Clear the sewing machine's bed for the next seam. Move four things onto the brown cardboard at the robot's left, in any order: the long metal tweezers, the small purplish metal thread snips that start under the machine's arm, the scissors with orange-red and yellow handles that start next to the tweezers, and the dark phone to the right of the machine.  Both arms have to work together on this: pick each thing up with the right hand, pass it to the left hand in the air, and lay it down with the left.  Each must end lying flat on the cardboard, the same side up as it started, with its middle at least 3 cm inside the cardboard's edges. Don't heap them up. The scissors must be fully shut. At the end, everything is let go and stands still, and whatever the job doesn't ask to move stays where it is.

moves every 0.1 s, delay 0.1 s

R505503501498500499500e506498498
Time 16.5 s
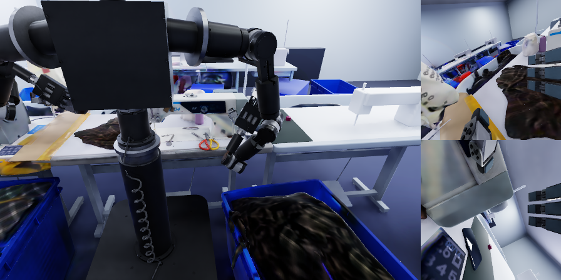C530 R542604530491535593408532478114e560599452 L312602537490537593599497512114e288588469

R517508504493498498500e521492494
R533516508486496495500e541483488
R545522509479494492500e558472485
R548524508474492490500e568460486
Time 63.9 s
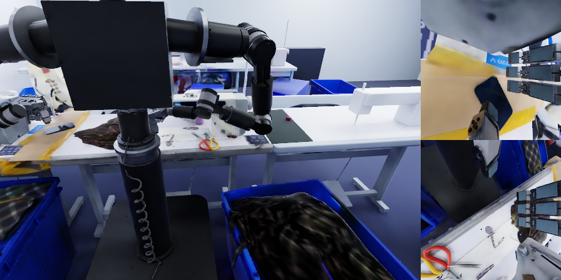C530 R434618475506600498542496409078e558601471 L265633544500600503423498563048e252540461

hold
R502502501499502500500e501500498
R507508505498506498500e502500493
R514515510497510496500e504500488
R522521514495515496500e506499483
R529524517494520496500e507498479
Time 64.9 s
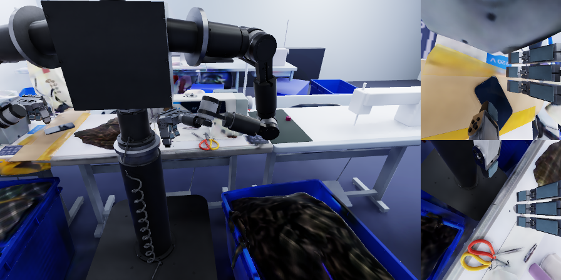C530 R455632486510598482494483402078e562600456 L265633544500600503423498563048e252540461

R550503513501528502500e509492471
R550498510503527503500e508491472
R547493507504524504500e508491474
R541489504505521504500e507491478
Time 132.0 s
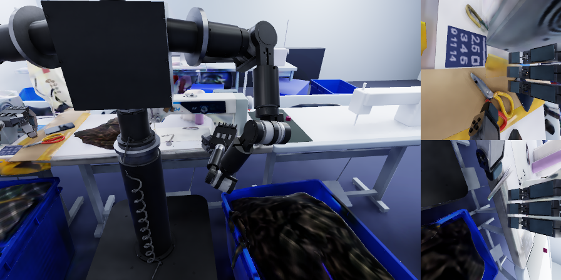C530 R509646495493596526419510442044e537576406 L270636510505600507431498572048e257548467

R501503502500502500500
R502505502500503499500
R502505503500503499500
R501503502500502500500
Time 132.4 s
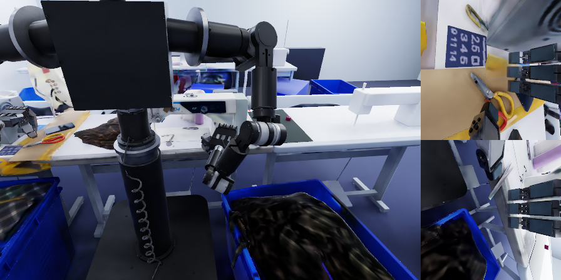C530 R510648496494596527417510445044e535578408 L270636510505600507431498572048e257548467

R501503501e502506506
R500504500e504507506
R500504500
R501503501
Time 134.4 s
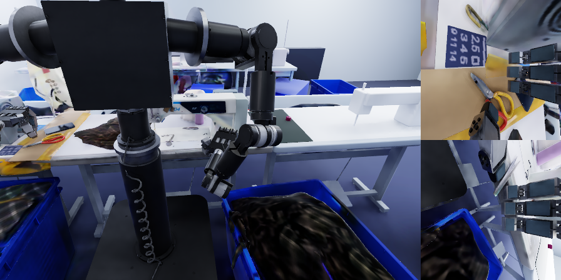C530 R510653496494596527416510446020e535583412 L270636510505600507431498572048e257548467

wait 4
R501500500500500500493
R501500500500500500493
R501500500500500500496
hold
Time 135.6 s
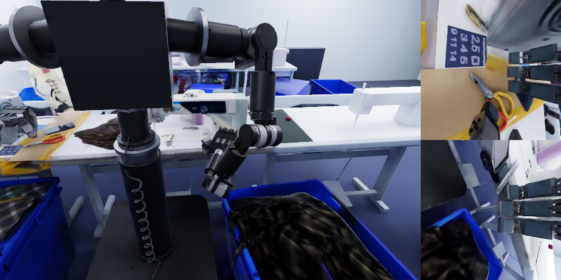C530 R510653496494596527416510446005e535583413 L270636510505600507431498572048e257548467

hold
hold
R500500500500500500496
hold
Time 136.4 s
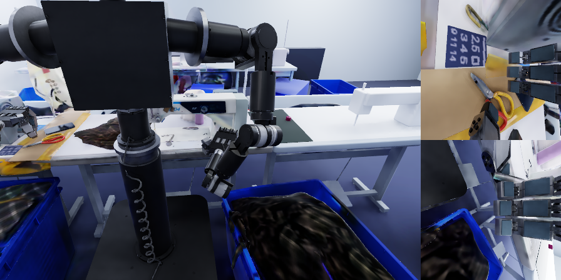C530 R510653496494596527416510446000e535583412 L270636510505600507431498572048e257548467

R500493500
R500490500
R500488500
R500486500
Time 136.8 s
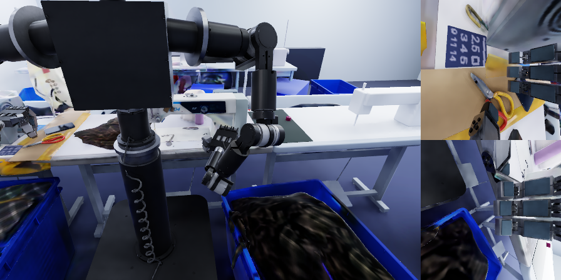C530 R511650497495596527416510447000e537581410 L270636510505600507431498572048e257548467

R500485500
R500485499
R500491499
R500498499e505502501
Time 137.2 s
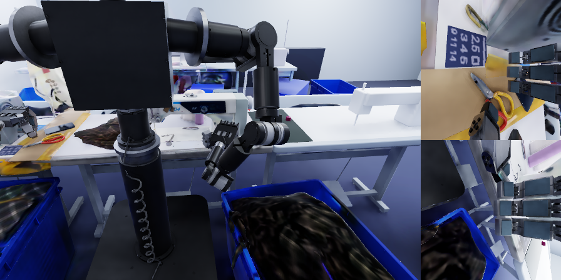C530 R511644497495596527416510447000e539578407 L270636510505600507431498572048e257548467

Re504503503
hold
hold
hold
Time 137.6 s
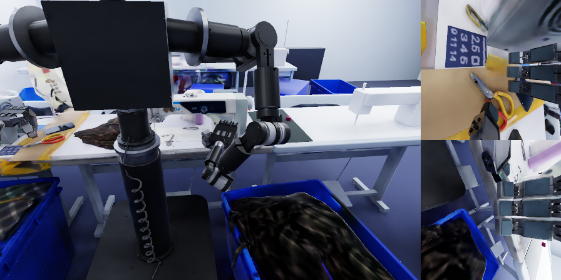C530 R510643496494596527416510446000e540578407 L270636510505600507431498572048e257548467

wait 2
R505502498500501500500
R510504496500503500500
R512505494500503500500
R512505494500503500500
R510504495
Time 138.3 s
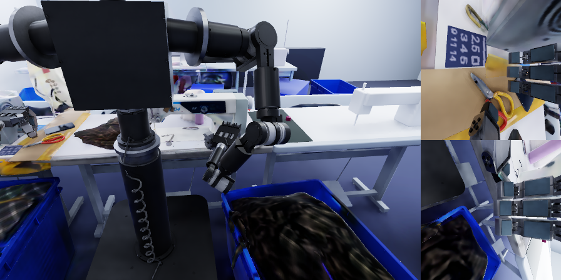C530 R514645495495596527414510449000e540578407 L270636510505600507431498572048e257548467

R511504496500502500500
R512505497500503500500
R513505497500503500500
R513505497500503500500
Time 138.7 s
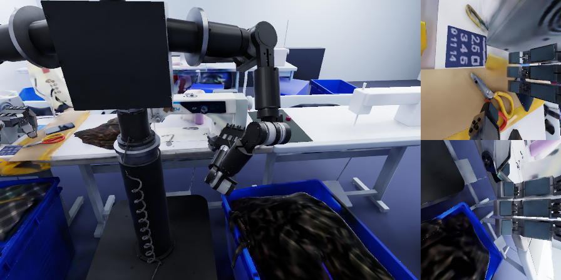C530 R519647493496596527413510453000e540578407 L270636510505600507431498572048e257548467

R511505497
R511504498500502500500
R512504499500503500500
R511504500
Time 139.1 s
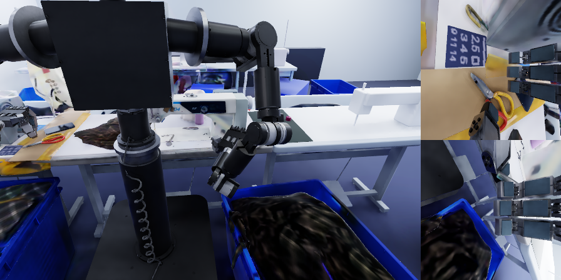C530 R524649492497596527411510456000e541579408 L270636510505600507431498572048e257548467

R510504500500502500500
R509503499
R508503499500502500500
R506502500
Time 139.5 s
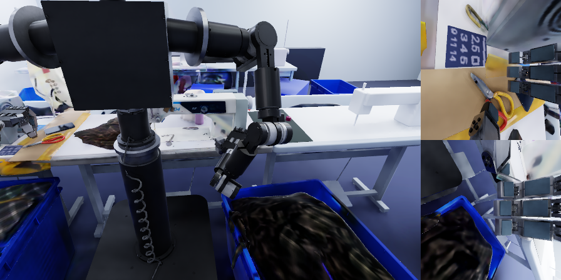C530 R528650492498596527410510458000e541579408 L270636510505600507431498572048e257548467

R506502501
R505502501500501500500
R506503501
R505502500500502500500
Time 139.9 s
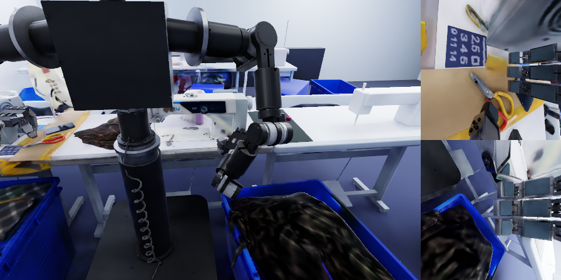C530 R531651492499596527409510460000e542579408 L270636510505600507431498572048e257548467

R505501500
R504502501e504503503
R504502501
R503501501
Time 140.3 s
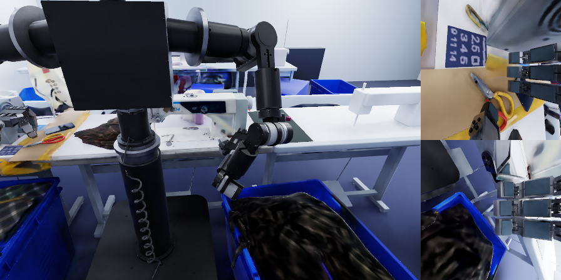C530 R533652492499596527408510461000e542580409 L270636510505600507431498572048e257548467

R503501500500501500500
R503501500
R502501501
R502501501
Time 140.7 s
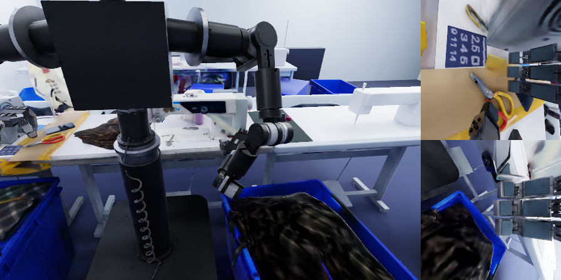C530 R534652492499596527408510462000e543580410 L270636510505600507431498572048e257548467

R502501500
R502501500500501500500
R502501500
R502501500
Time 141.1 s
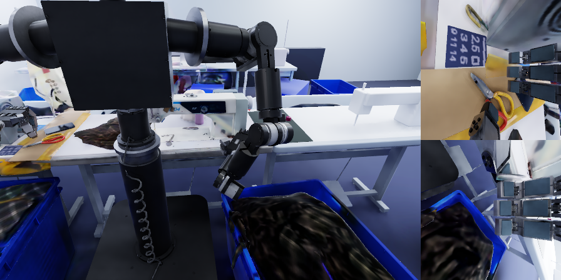C530 R535653492499596527408510463000e543581410 L270636510505600507431498572048e257548467

R503500500
R503500501
R502501501500501500500
R502501500
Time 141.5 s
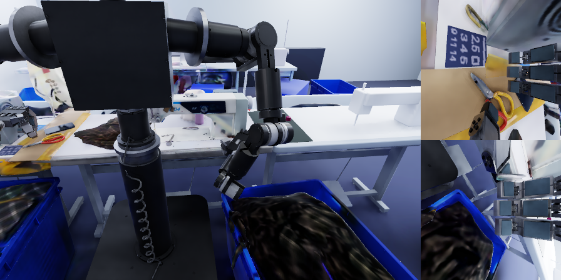C530 R536653492500596527408510463000e543581410 L270636510505600507431498572048e257548467

hold
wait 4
R501501502500497500500
R502502503500494500500
R502502503500494499500
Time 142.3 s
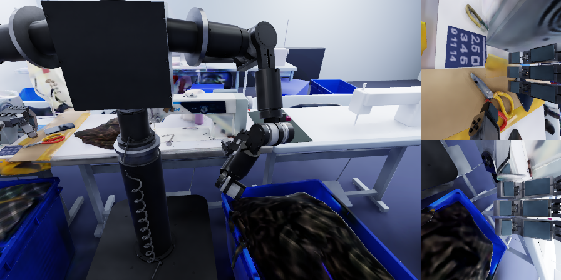C530 R537654493499596527408510461000e544581410 L270636510505600507431498572048e257548467

R502501502500495499500
R502501502500495500500
R502501502500495500500
R502501501500497500500
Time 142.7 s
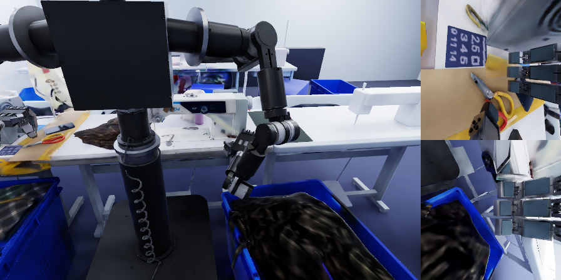C530 R538654494498596527412511455000e549581411 L270636510505600507431498572048e257548467

R501501501500497500500
R501500502500496500500
R502500502500496500500
R502501502500496500500
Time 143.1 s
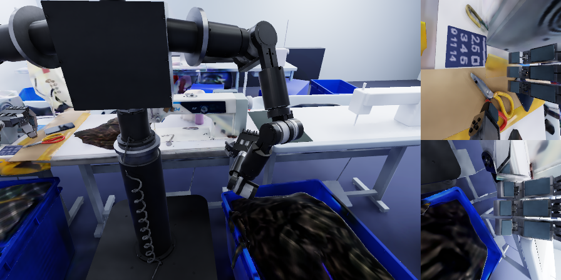C530 R539654495496596527414510449000e553580411 L270636510505600507431498572048e257548467

R501501502500497500500
R501501502500497500500
R501501502500496500500
R501501502500496500500
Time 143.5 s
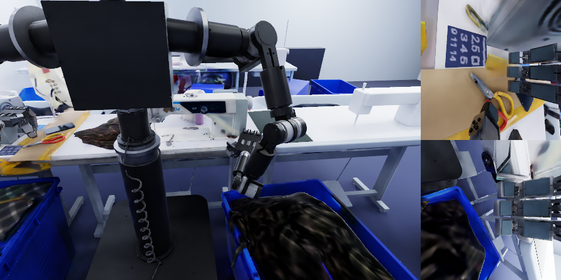C530 R539655496494596527417510446000e555580412 L270636510505600507431498572048e257548467

R502501502500496500500
hold
hold
hold
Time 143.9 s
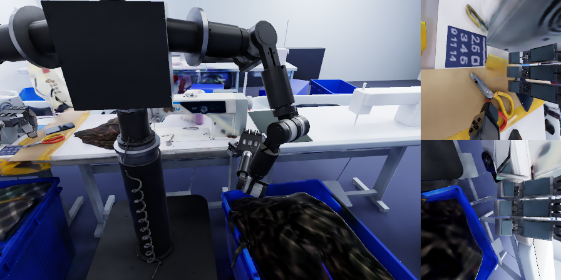C530 R540655496493596527419510442000e558580412 L270636510505600507431498572048e257548467

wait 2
R500500502
R499500505
R498500500500507500518
R497500494500515500518
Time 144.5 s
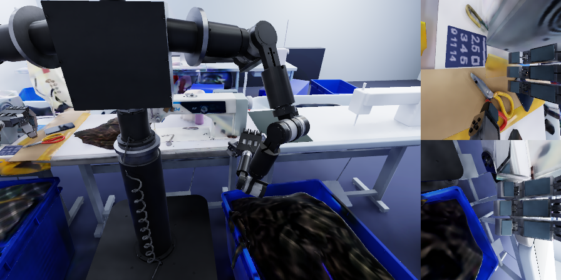C530 R539655497493596527418510443006e557580412 L270636510505600507431498572048e257548467

R496499495500511500508
R495498496500509501516
R496498496500513500518
R496498496500513500505
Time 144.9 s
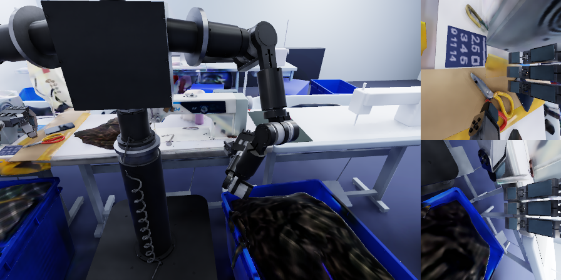C530 R538655495499596527410510458034e547581411 L270636510505600507431498572048e257548467

R497493500500515501507
R499489502500518500509
R500488507501519500500
R503489510500519500500
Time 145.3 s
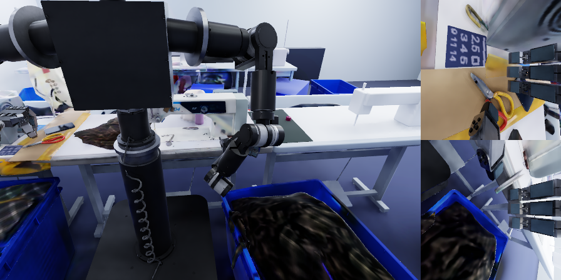C530 R537652495506596527402511481044e534582412 L270636510505600507431498572048e257548467

R502493506500511500500
R499498501
hold
hold
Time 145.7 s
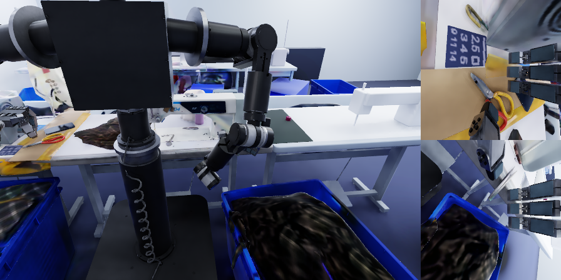C530 R537649497509596526401511494044e527584415 L270636510505600507431498572048e257548467

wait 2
R503505499500504501500e494503505
R506512494500511501500e482508516
R505513493500511500500e480508518
R501506497500505500500e490504510
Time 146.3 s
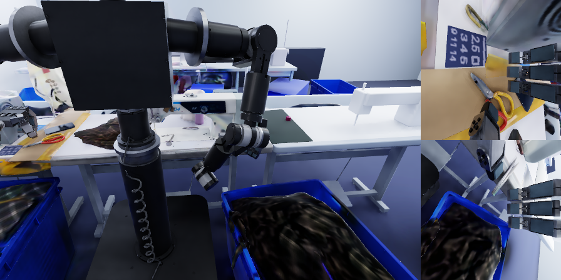C530 R539652495511596525401511504044e524585418 L270636510505600507431498572048e257548467

hold
hold
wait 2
R500499500500500500488
R500499500500500500488
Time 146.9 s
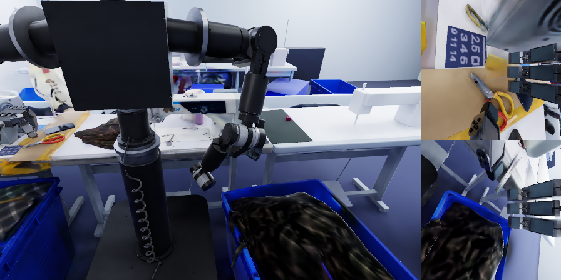C530 R540653495512596524401511507037e522586420 L270636510505600507431498572048e257548467

R500499500500500500493
R500498500500500500490
R500499500500500500496
R500500500500500500493e506504502
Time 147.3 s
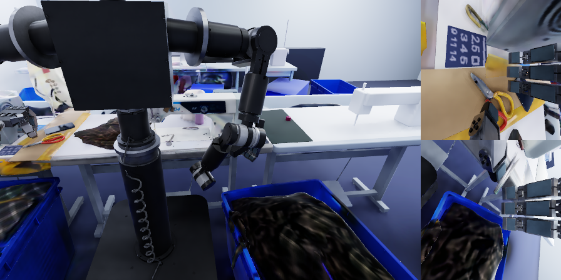C530 R540653495512596525401511507019e522586420 L270636510505600507431498572048e257548467

R500499500500500500496e506504502
hold
hold
hold
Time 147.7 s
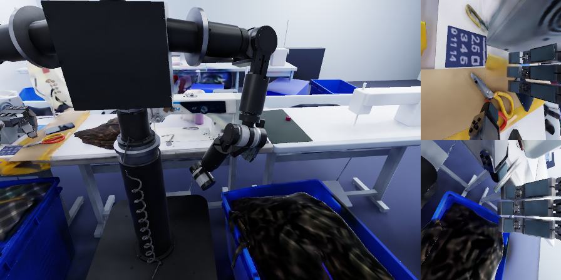C530 R540652495512596525401511507009e523586420 L270636510505600507431498572048e257548467

hold
hold
hold
hold
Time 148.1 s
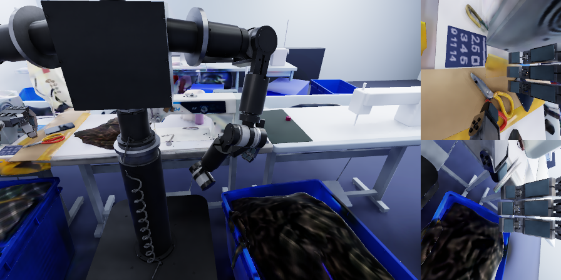C530 R539653495512596525401510507009e523586420 L270636510505600507431498572048e257548467

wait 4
R500499500
R500497500
R500494500
R500492500
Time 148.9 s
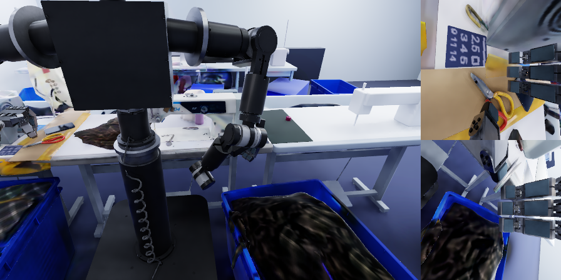C530 R540651495512596525401510507009e523586419 L270636510505600507431498572048e257548467

R499488500
R499486500e510498493
R500483500e512498493
R501481500
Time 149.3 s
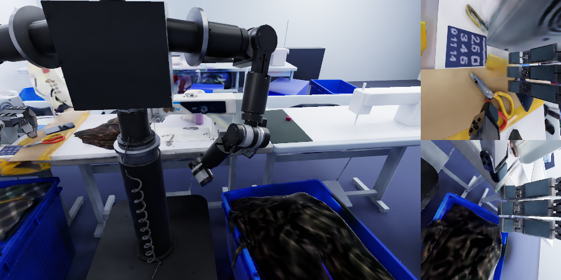C530 R539646495512596525401510507009e526585416 L270636510505600507431498572048e257548467

R501489500
R500498499
hold
hold
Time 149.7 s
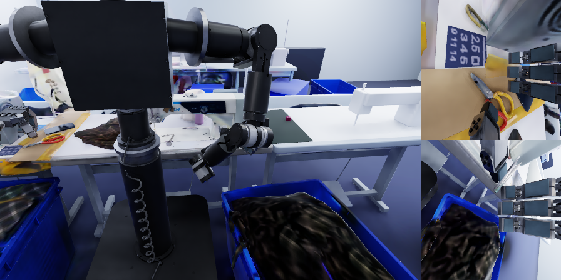C530 R540642495512596525401511507009e530583414 L270636510505600507431498572048e257548467

hold
R496497504500493498500e509499496
R481491510497475494500e535493487
R457486503493454488500e565483478
R435485476490441484500e583471477
R427487442488438483500e586461482
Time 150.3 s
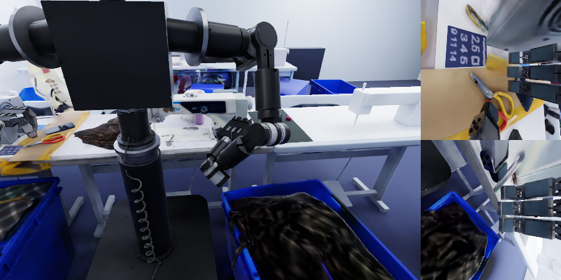C530 R522638494512597523417523449009e549576408 L270636510505600507431498572048e257548467

R439489423489447486500e572459490
R465493437492466490500e547470497
R487496472497486496500e519487500
R498499494499497500500
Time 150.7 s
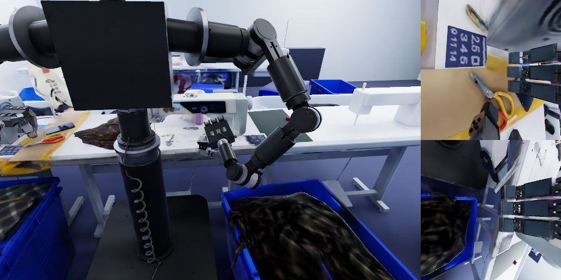C530 R504634470515597519458524412009e571565404 L270636510505600507431498572048e257548467

hold
hold
hold
R494501502500499501500e498503501
R477504505500496504500e493511504
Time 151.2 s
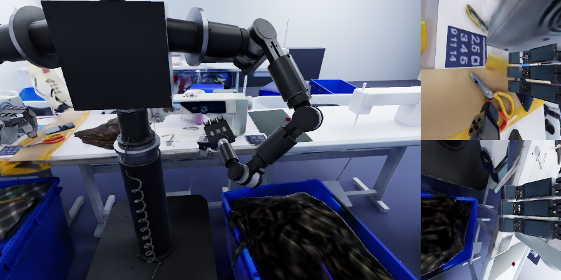C530 R504634470515597519459523412009e572565404 L270636510505600507431498572048e257548467

R455508509500492508500e486521508
R435510514500488511500e480529514
R419509516499484513500e475535520
R407506517499481514500e469538526
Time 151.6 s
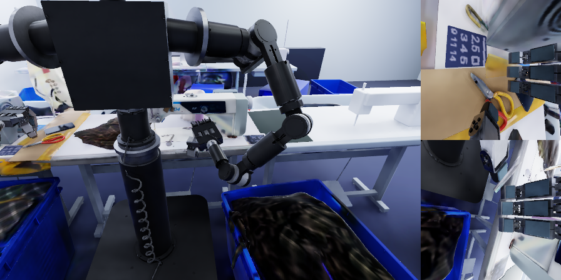C530 R483638475499598519470518406009e565574409 L270636510505600507431498572048e257548467

R399502517500479514500e463540532
R395498517500478513500e459540539
R395494518499476510500e455537546
R400491519500476507500e454532551
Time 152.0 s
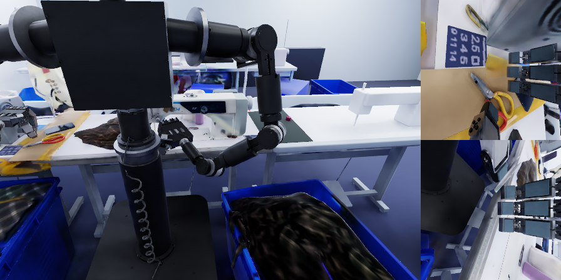C530 R439639481474596512498512401009e550590424 L270636510505600507431498572048e257548467

R408490519501478504500e452525554
R417489520501480501500e453518556
R428488522501482499500e455511555
R439489525502485497500e459504553
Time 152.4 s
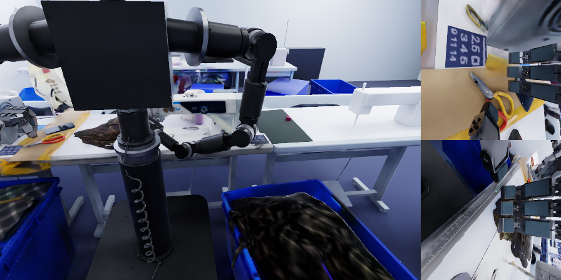C530 R401635488466594500529511405009e531600445 L270636510505600507431498572048e257548467

R449489527502488495500e463499548
R461489526502492494500e469496541
R471491524502495495500e476494533
R480493518501496496500e482494525
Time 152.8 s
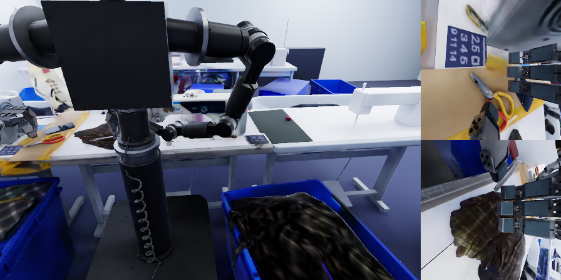C530 R381631499473596497545510411009e516600464 L270636510505600507431498572048e257548467

R489495511502498497500e490496514
R496497505e496498505
hold
hold
